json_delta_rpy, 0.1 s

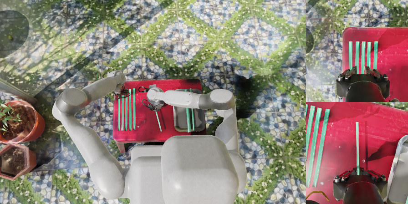R 420 46 43, 0 1 -100, 24 -97 -1, 7. L 502 260 72, -1 0 -100, 4 -100 0, 24. Camera 47 56 1433, 29 0 -96, -2 -100 -1

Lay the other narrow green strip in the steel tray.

{"right": {"position": {"x": -0.4, "y": -13.0, "z": 1.4}, "rotation": {"roll": -0.2, "pitch": 0.2, "yaw": -1.0}, "grip": 0.00}}
